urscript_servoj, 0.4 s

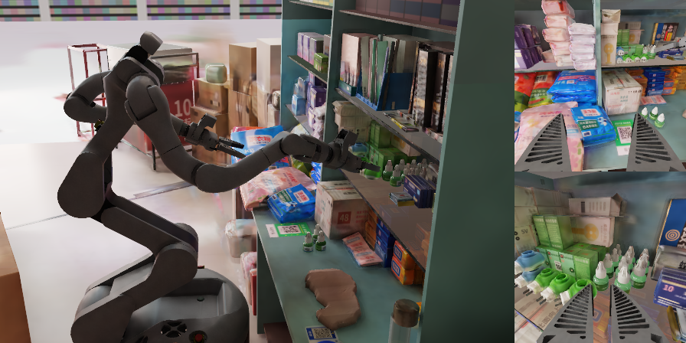R joints -22 -17 -14 -94 17 -48 16, 785 -76 340, 81 45 -38, 48 -88 0, 30. L joints 128 -3 -9 -163 -4 17 -6, 339 261 303, 92 0 -39, -1 -100 -2, 119. Base. Camera 217 -1794 966, 8 94 -34, 100 -9 0
servoj([-0.3859, -0.2965, -0.2508, -1.6443, 0.3013, -0.8417, 0.2850]) # right
rq_move(192) # right
servoj([2.2329, -0.0488, -0.1556, -2.8408, -0.0759, 0.3051, -0.1103]) # left
rq_move(3) # left
set_base([0.000, 0.000, 0.0000])

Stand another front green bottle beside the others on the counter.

servoj([-0.3662, -0.2884, -0.2593, -1.6118, 0.2970, -0.8296, 0.2863]) # right
rq_move(188) # right
set_base([0.000, 0.000, 0.0001])
